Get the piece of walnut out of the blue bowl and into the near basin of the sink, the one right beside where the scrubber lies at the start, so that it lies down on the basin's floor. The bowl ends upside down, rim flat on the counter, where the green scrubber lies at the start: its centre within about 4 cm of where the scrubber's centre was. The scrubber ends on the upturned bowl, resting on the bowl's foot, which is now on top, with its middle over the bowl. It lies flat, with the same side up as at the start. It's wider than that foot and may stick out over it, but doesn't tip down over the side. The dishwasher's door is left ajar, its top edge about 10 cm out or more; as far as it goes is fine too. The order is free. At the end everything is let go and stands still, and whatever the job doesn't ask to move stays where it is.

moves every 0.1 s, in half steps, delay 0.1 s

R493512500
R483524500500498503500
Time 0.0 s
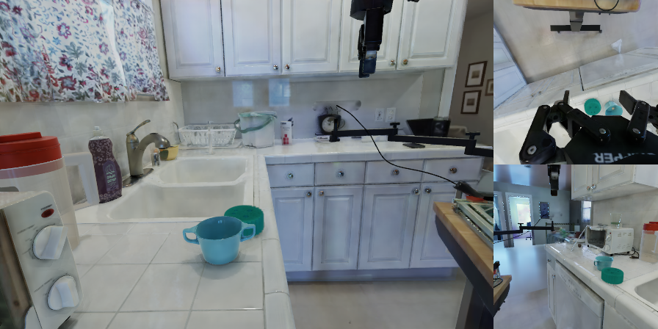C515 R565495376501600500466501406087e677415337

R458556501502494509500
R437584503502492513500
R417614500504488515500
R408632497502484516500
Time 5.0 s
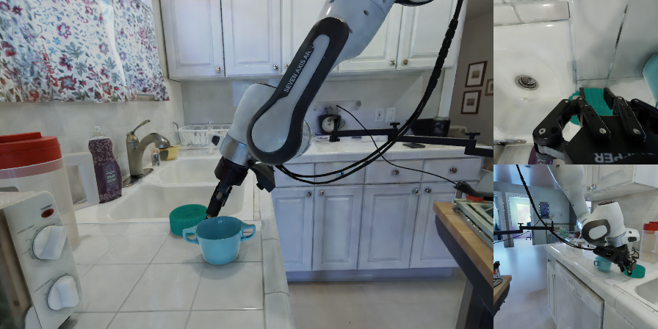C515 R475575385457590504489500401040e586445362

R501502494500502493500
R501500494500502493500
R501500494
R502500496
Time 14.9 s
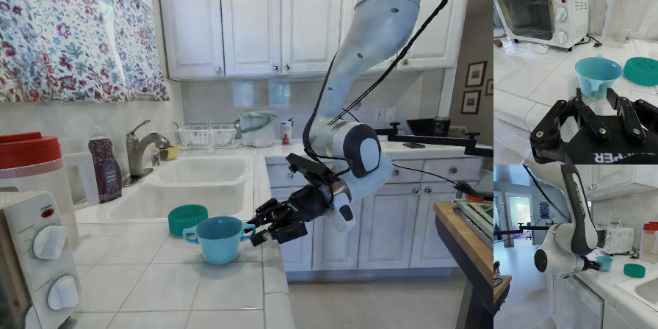C515 R499569355410531470468501595048e595436368

R503498500500500500460
R502498499500500500461
R502498499500500500471
R502498499500500500480
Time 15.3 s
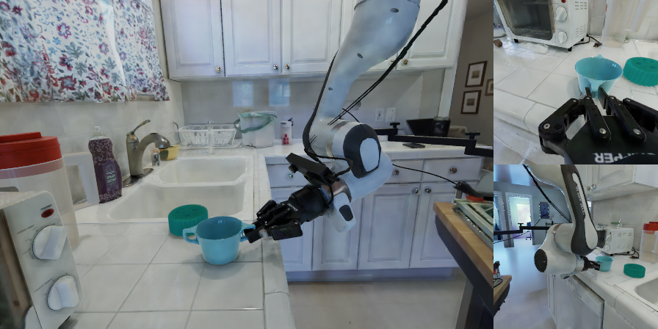C515 R499569355410531470468500595011e595436368

R502498499500500500488
R503498498500500500491
R502498499500500500491
R502498499500500500491
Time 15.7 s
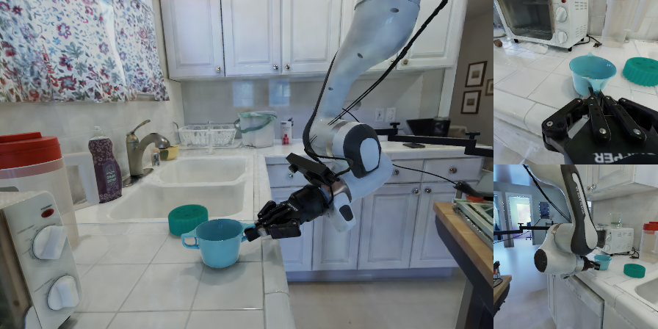C515 R500568355410531470468500595008e596436368

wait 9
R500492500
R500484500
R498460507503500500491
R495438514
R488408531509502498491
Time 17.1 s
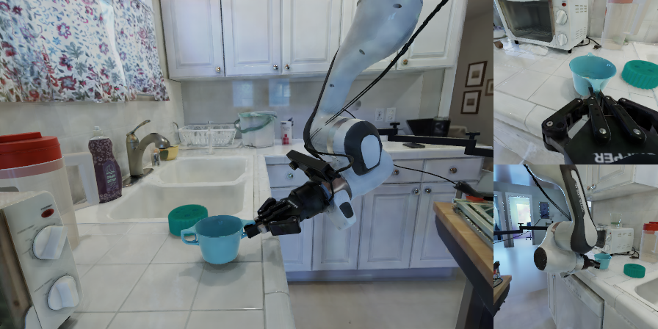C515 R499565356410530470468499595008e599433366

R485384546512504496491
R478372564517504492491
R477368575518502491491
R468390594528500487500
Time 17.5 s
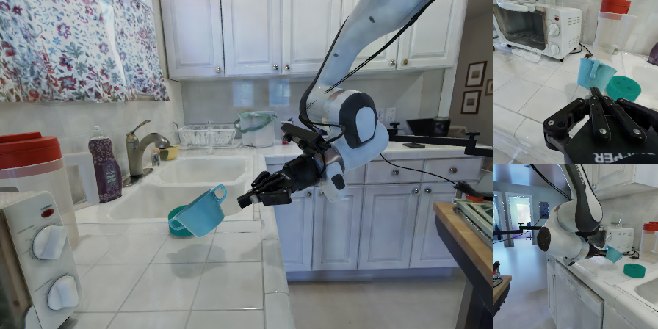C515 R495548364409534476471490595000e608425363

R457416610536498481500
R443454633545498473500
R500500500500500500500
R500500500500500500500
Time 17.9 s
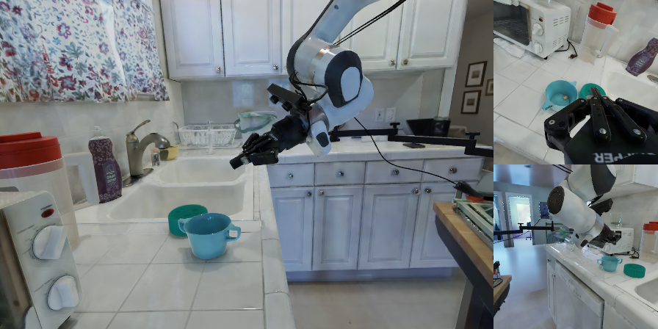C515 R490534379411543483470475592000e615420359

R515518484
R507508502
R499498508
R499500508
